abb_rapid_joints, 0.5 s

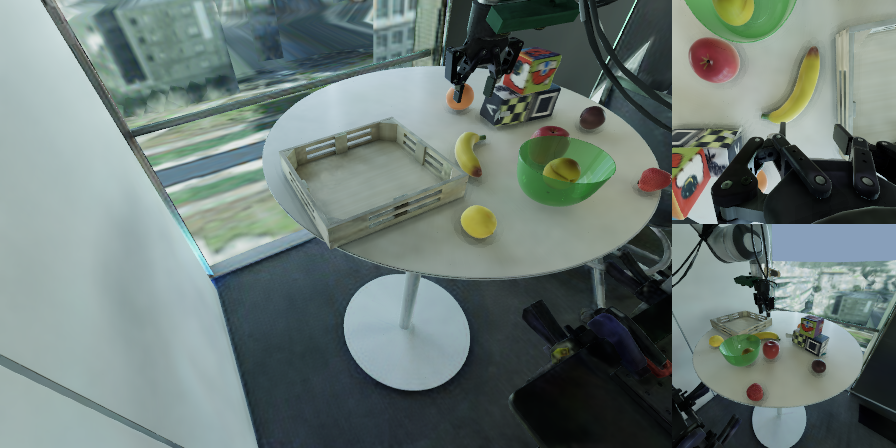R joints 7 20 -5 -110 3 132 13, 630 20 143, 3 1 -100, 20 98 1, 64. Camera 152 530 448, 66 -25 -71, -43 -90 -8
MoveAbsJ [6.6,19.7,-5.4,-110.0,3.1,132.3,12.6], vmax, fine, tool0;
g_MoveTo 64.0;

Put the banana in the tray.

MoveAbsJ [10.5,23.8,-8.1,-114.3,4.4,138.9,34.7], vmax, fine, tool0;
g_MoveTo 63.9;
